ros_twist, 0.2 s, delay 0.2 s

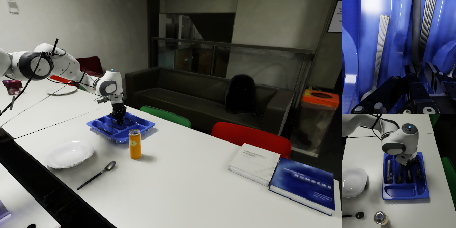R 765 86 28, 7 0 -100, 99 9 7, 20. Camera 9 -831 626, 75 51 -42, 57 -82 3

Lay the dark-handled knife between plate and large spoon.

twist: {linear: {x: 0.000, y: 0.000, z: -0.010}, angular: {x: 0.00, y: 0.00, z: 0.00}}
gripper: {position: 0.020}
